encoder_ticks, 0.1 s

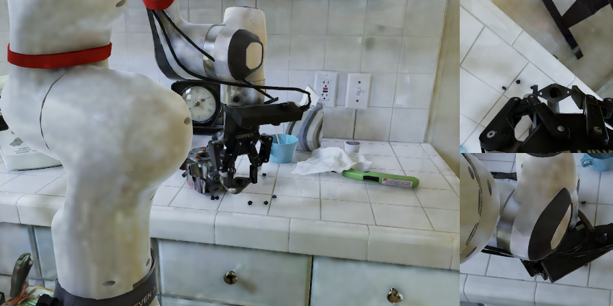R joints -21 -3 15 -151 0 147 -53, 414 -45 73, -3 1 -100, -73 69 2, 59. Camera -369 -282 429, 89 30 -34, 32 -95 0
1811,2015,2215,328,2052,3720,1442,59

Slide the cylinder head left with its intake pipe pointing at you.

1825,1987,2236,314,2064,3725,1540,19
